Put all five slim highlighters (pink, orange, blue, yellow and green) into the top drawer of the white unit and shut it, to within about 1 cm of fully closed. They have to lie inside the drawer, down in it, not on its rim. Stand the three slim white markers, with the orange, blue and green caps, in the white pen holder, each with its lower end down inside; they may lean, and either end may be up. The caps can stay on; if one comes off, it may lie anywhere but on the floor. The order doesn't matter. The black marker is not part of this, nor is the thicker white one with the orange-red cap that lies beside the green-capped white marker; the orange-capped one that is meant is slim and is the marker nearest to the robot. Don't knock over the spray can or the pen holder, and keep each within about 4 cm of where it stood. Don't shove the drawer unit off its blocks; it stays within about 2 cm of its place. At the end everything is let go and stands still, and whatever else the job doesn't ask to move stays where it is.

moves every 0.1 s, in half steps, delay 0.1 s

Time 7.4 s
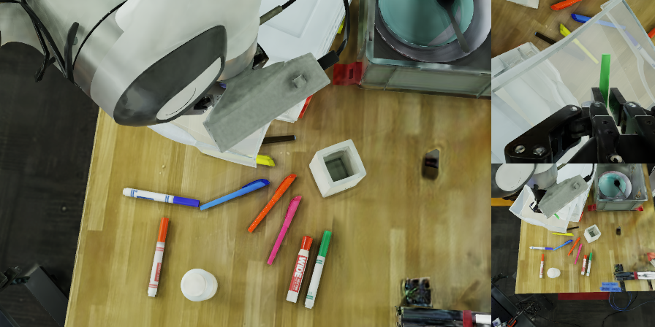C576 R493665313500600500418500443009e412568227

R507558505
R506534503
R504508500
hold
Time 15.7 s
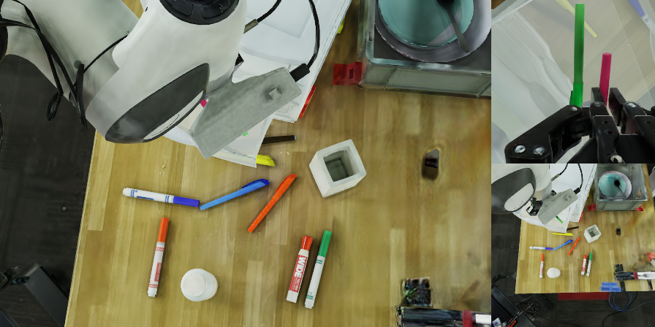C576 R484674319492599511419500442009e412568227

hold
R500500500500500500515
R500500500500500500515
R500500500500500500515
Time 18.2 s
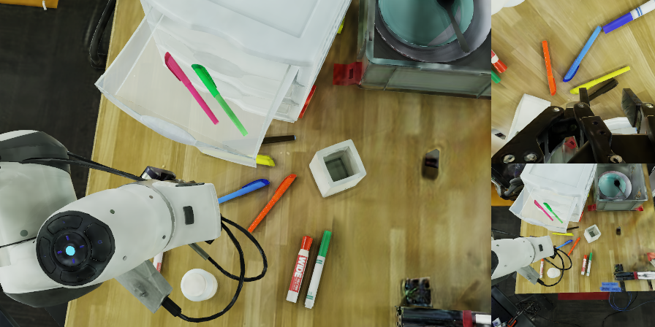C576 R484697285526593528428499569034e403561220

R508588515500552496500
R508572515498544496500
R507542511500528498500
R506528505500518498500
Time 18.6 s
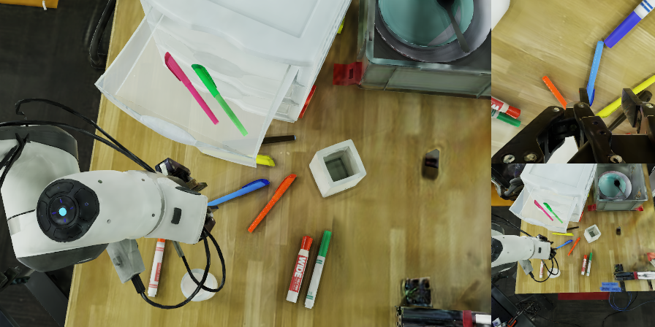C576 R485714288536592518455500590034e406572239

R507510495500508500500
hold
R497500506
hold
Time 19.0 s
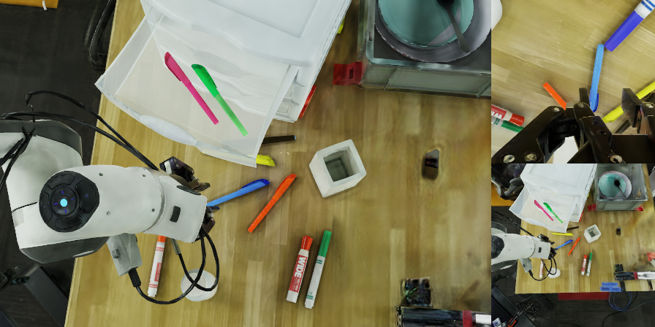C576 R486716288537591516460500592034e405574243

hold
hold
hold
R509524505
R519548510
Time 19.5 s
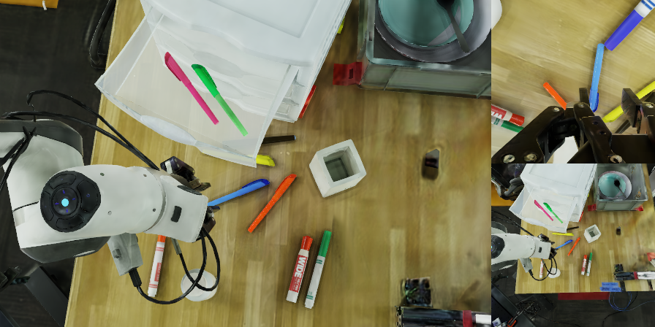C576 R486717288537592516460500592034e406576243

R531570512
R531572514500502498500
R520546514
R513528512
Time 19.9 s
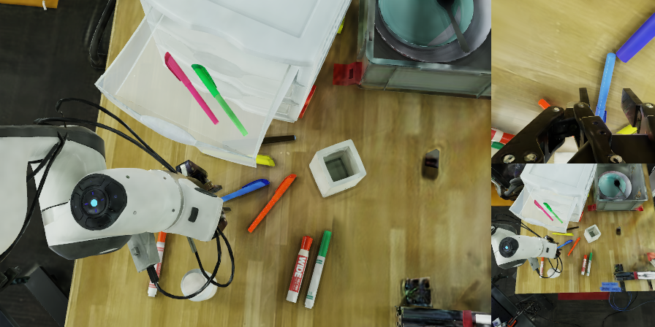C576 R491729290537592515461500592034e414584247

R506510505
R504508502
R502506502500500500466
R502504504500500500466
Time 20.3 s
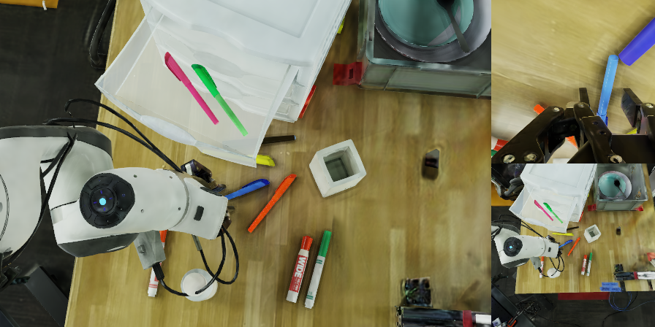C576 R492732291537592516461500592032e416587248

R502502500500500500469
R500504500500500500479
R500504500500500500488
R500504502500498500491
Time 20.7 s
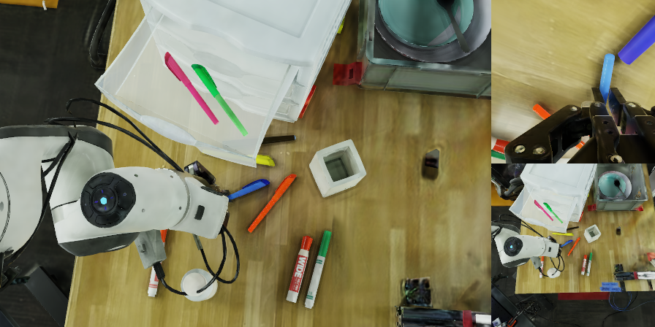C576 R492732291537592516462500592009e416587248

R500504502500498500491
R500504500500500500491
R500504500
R498504500
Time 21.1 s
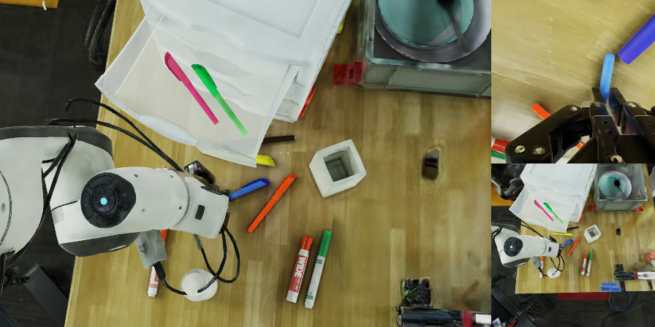C576 R492732291537591516461500592009e416586247

R498504500
R498504500
R496486496
R493468493498498500491
R481422476498490498491
R472388463498482498491
R468372442498474498491
R473376439496470498491
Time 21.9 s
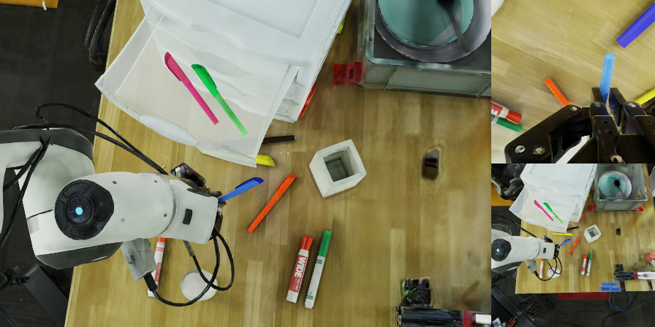C576 R489716286537591518453502588009e409574239

R477380439496466498491
R476380443496462500491
R482374448498456500491
R488372450498454498491
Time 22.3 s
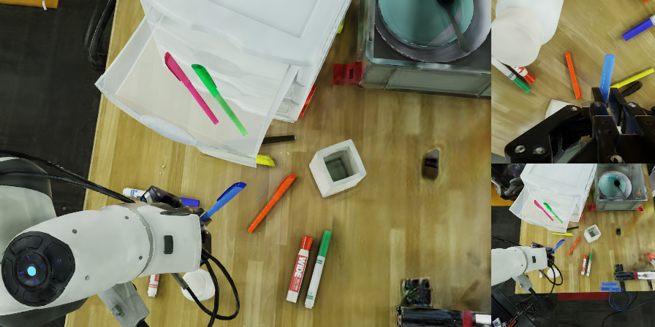C576 R484691275534591525432505573009e397558215

R487370472501450494491
R486370482501446492491
R491388507501446494491
R497404526498446496491
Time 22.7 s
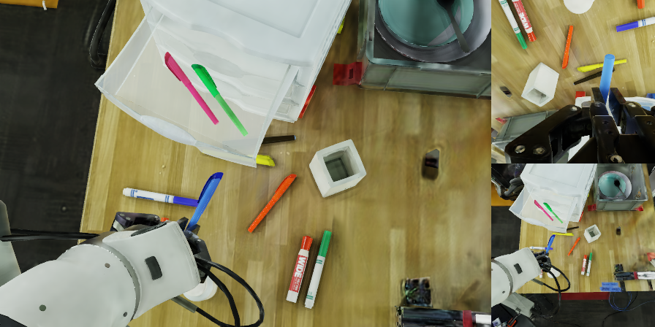C576 R482664270527589536410510543009e381552194

R507438565490446497491
R512458586486446496491
R522482607482444500491
R529496612482444502491
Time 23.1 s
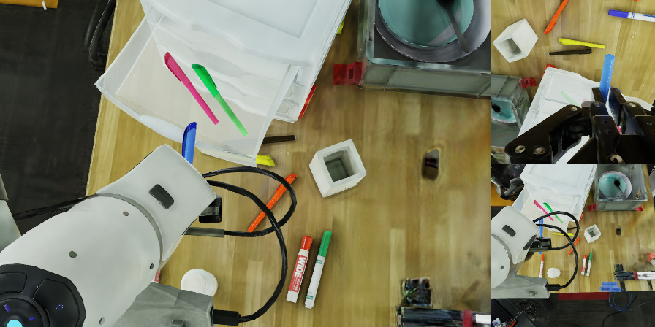C576 R483652283514592538401514503009e383552195

R536506609481444506491
R538510605483444508491
R536524589485450512491
R536534577486454513491
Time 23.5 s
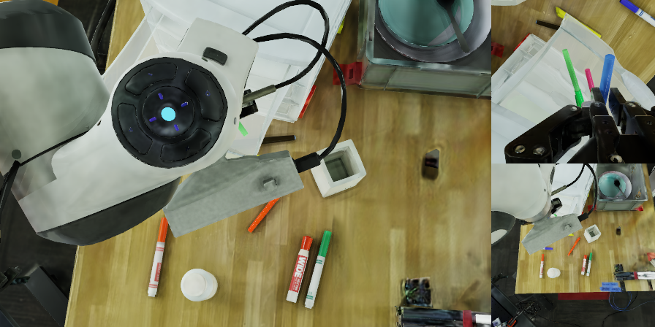C576 R489655305497596527408508461009e398558216

R526554551493468509491
R518562534497480508491
R507552513500490504491
R501530508
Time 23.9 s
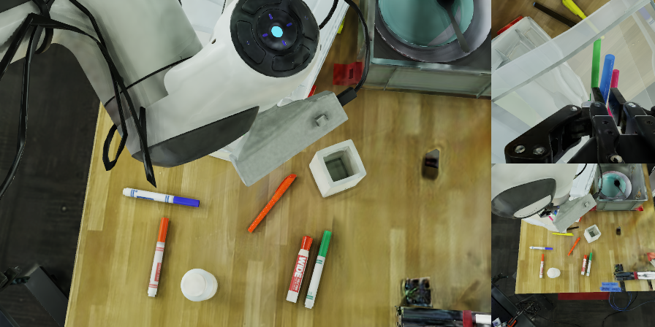C576 R494668314486597519418500443009e410569230

R500506504
hold
R498498500500500498515
R500498500500500498515
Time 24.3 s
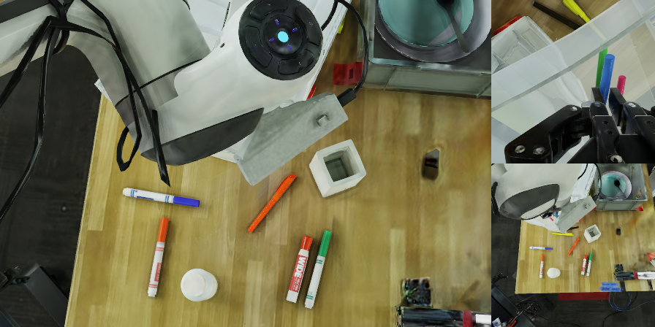C576 R494670315486597519418499442009e412570232

R498498500500498500515
R498496500500500500506
hold
hold
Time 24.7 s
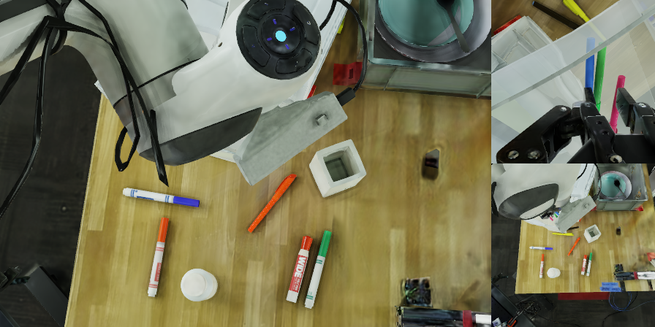C576 R494670315486597519418500442024e412570232

hold
hold
hold
hold
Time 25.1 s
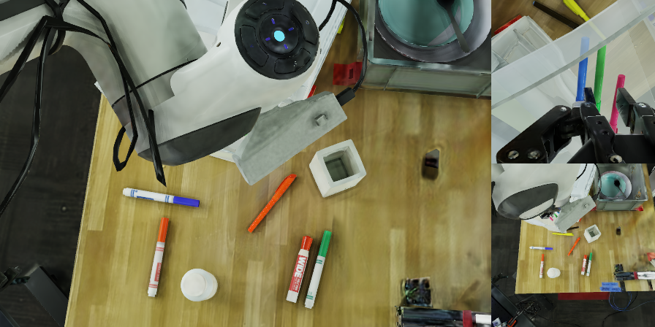C576 R494670315486597519418500442024e411570232

hold
R502480500
R504462498
R519432488504504502500
R537418480508506503500
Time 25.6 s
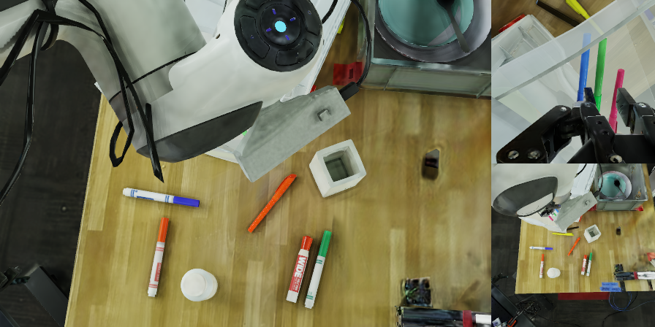C576 R495665315487597520418501443024e411569230

R569436464515512506500
R586462453519516508500
R597508443521518508523
R593528444523520511523
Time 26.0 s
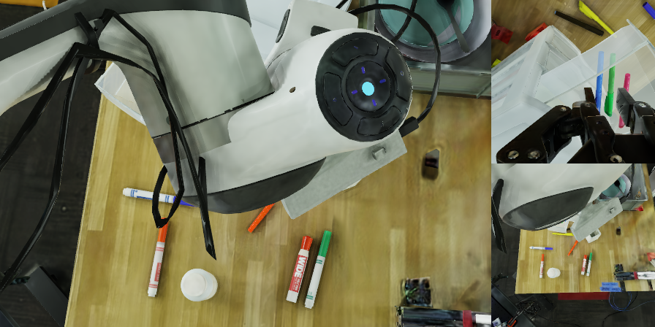C576 R510654306486594531412503452025e415569226

R562558455521520510520
R541576460521520508510
R509606471519522506500
R497624473517524506500
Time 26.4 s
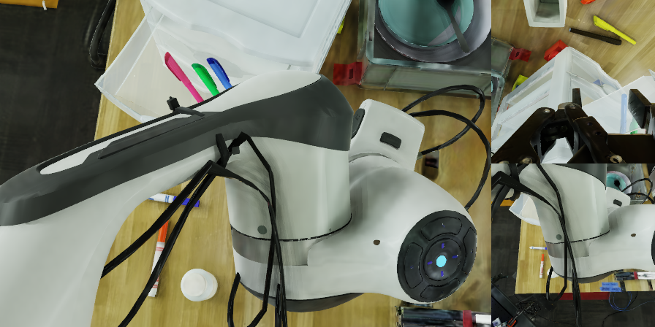C576 R521667296486587547406503466046e423574223

R489632475515524506500
R490628479516526504500
R491624477514528502500
R489626475512528501500
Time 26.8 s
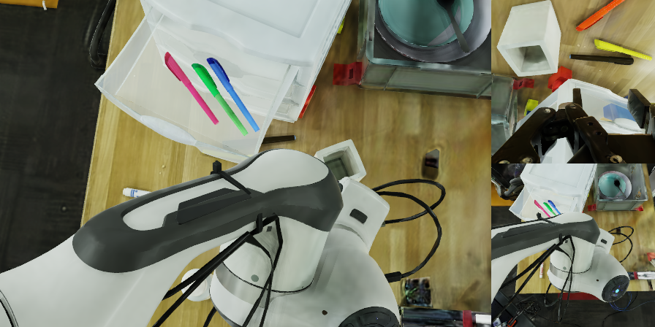C576 R519694290492582557401501485046e428577223

R490610481512524501500
R492594485510520501500
R497558490508514501500
R498536496504508500500
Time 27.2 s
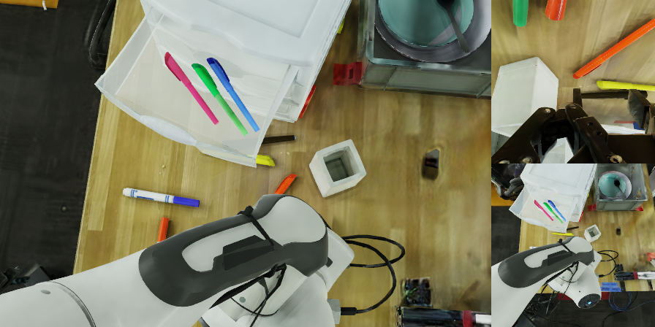C576 R517716285500578563400500501046e433583224

R502510502
R504502502
R504498502
hold
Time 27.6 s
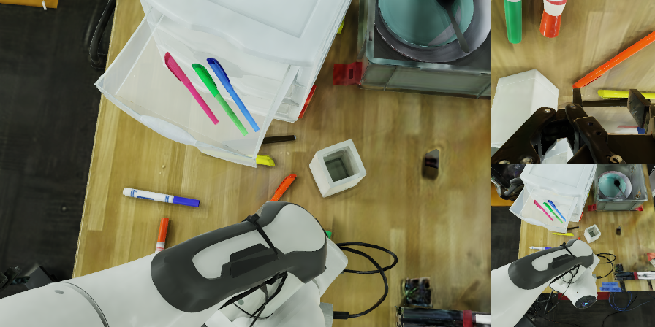C576 R516718285502577564400500503046e435585224

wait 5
R502520518
R504540537
R504558549
R506558549
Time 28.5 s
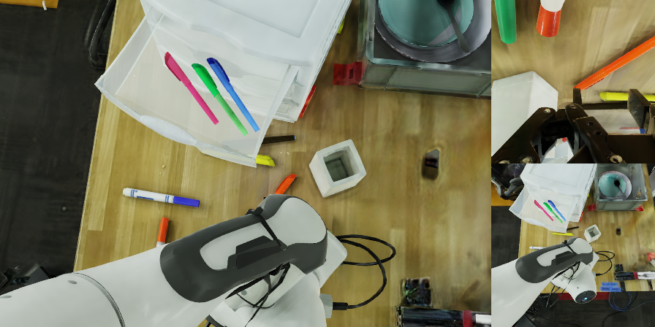C576 R517724289501577564400499503046e437589225

R506536535
R506522521
R503508506
R502504504
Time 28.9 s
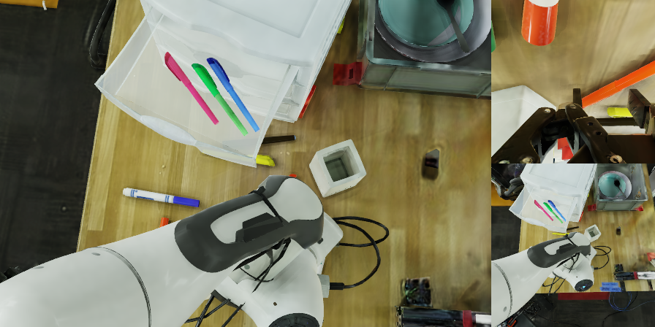C576 R517731296502577564400499503046e440596229

R500504502500500500460
R500504502500500500460
R500502502500500498460
R500500502500500500466
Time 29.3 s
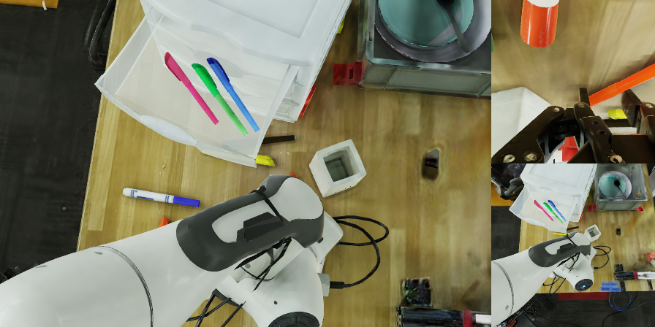C576 R518731296502576564400499503029e440597229

R498502500498500500476
R498502498498500500485
R498502498498500500489
R498502498498500500489
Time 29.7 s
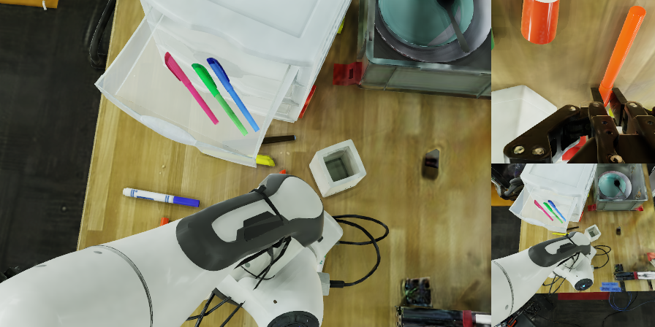C576 R518731296502576564400500503011e440597230

R498502498500500500489
hold
hold
R497484494
R493466489
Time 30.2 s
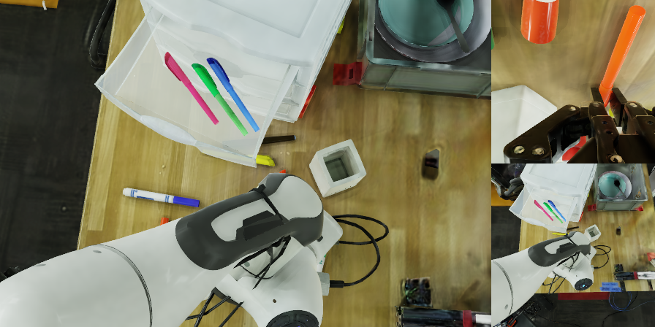C576 R518731296502577564400500503011e439596229

R479422475502492500490
R466392466504486500490
R451376454504484500490
R447380452504482498490
